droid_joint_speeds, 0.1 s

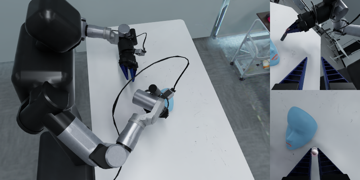R joints -49 -42 42 -99 -51 70 -70, 461 -85 107, 39 34 -86, 57 -82 -7, 17. L joints -18 43 -14 -89 123 74 135, 321 73 202, 2 -99 -15, -69 -12 71, 41. Camera 230 -629 1144, 9 55 -83, 99 -16 0

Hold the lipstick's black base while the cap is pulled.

[0.01, 0.08, 0.12, 0.06, 0.19, -0.06, 0.00, 1.00, 0.00, -0.01, 0.02, -0.01, -0.04, 0.01, -0.01, 0.59]
